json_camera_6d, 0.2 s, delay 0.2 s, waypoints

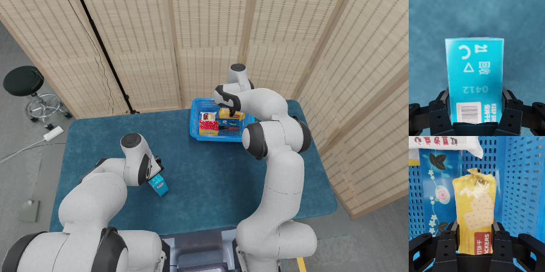R 153 -141 1352, 0 52 85, 4 -85 52, 32. L -248 174 1096, 0 49 87, -75 58 -32, 51. Camera 1181, 0 -51 -86
{"right": {"position": [0.153, -0.141, 1.352], "rotation": [-0.999, -0.030, 0.022, 0.037, -0.854, 0.519], "gripper": 0.032}, "left": {"position": [-0.248, 0.174, 1.096], "rotation": [0.667, 0.648, -0.368, -0.745, 0.582, -0.324], "gripper": 0.051}}

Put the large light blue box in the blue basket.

{"right": {"position": [0.152, -0.142, 1.361], "rotation": [-0.998, -0.047, 0.033, 0.058, -0.860, 0.507], "gripper": 0.052}, "left": {"position": [-0.246, 0.173, 1.103], "rotation": [0.666, 0.641, -0.381, -0.746, 0.573, -0.340], "gripper": 0.011}}
